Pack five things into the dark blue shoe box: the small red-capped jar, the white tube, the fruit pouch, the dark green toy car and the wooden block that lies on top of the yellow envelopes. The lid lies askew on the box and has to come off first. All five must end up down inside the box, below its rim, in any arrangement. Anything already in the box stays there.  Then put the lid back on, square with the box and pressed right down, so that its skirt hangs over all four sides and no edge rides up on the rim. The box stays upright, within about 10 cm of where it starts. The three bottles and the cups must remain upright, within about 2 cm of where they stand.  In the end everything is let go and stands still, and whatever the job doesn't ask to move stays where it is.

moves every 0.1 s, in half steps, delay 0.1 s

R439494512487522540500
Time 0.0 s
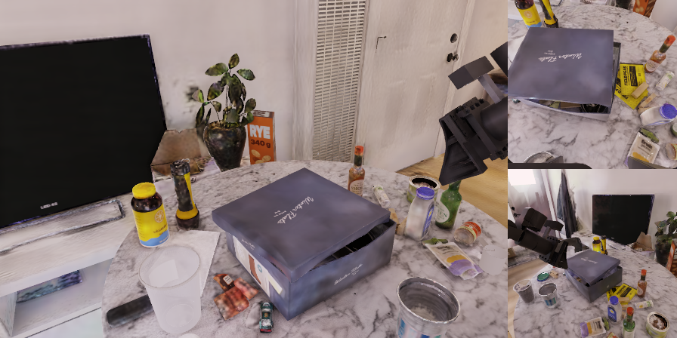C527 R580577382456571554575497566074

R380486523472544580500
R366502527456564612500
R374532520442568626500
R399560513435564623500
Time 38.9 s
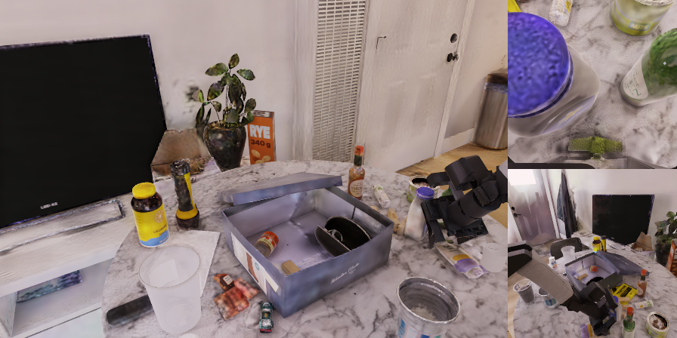C527 R612647420498582557599495511072

R502518482495502509500
R502516482495502509500
R502516482495502509500
R502516484495504509500
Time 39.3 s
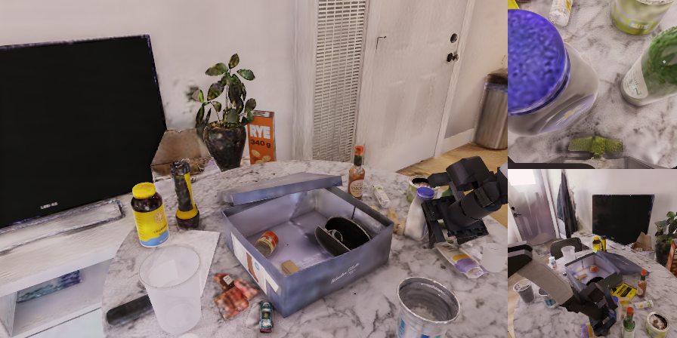C527 R612648420496582558599496511072

R502514484495502505500
R502512484494502503500
R502512484494500501500
R502512484494500501500
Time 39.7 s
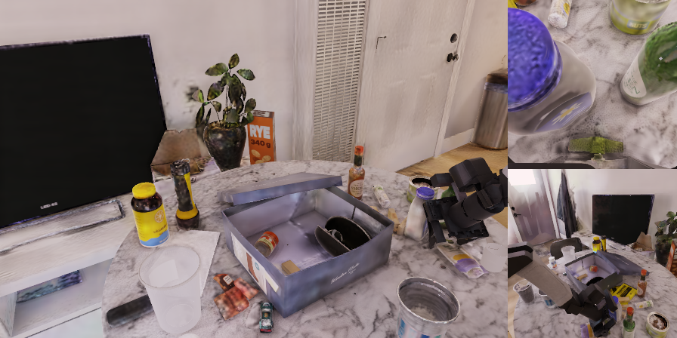C527 R612648420495581559599499510072

R502512484492500501500
R502512484492500501500
R502512482492500499500
R502512482492500499500
R502512482492500499500
R502512482492500499500
R501506494498500500500
R501498504502500500500
R499488510508498499500
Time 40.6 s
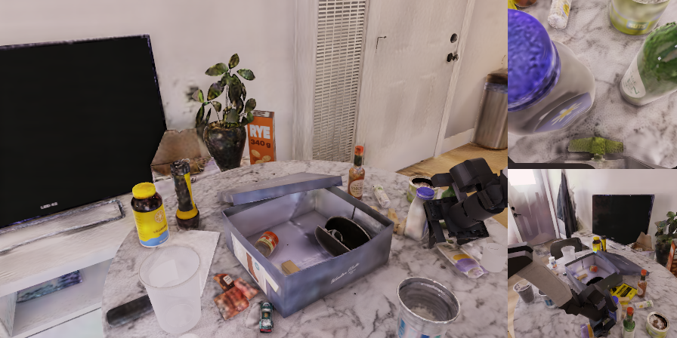C527 R612648420495580559600499510072

R498478516514498498500
R495468525522496499500
R494458531528496500500
R494464531528496498500
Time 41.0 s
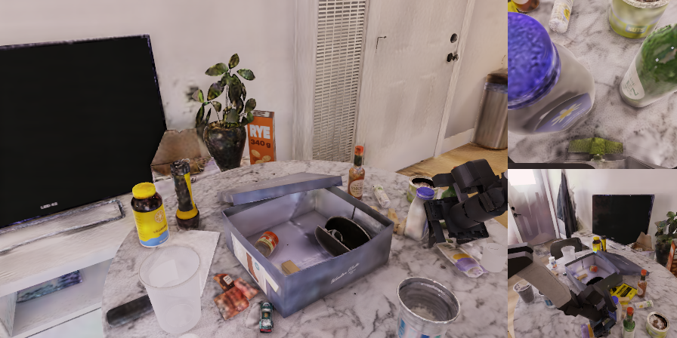C527 R612648421494578562600500510072

R494470531528498498500
R496480529522498497500
R497490525516498496500
R499500520509498495500
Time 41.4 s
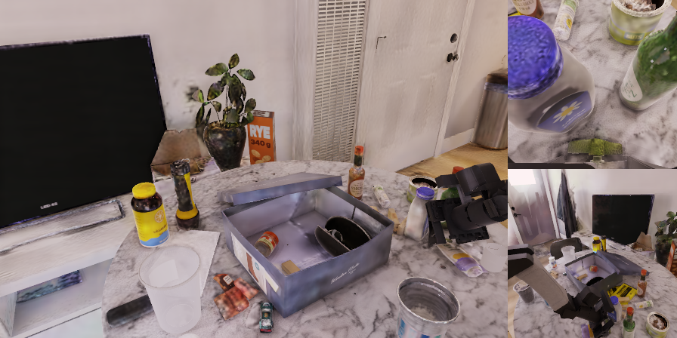C527 R612647422493574567600501510072

R502508514505498493500
R501506510503498494500
R503504506503498494500
R502502504501498492500
